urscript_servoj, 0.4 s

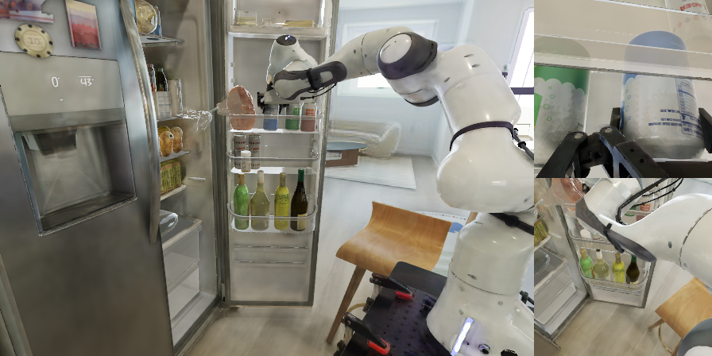R joints -47 43 37 -64 -57 135 45, 798 -398 1158, 49 -47 -73, 70 72 0, 67. Camera 62 631 1266, 56 -77 -31, -80 -59 2
servoj([-0.8121, 0.7566, 0.6498, -1.1154, -0.9880, 2.3487, 0.7813])
rq_move(61)

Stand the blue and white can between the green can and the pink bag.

servoj([-0.8195, 0.7417, 0.6512, -1.1351, -0.9838, 2.3515, 0.7825])
rq_move(25)
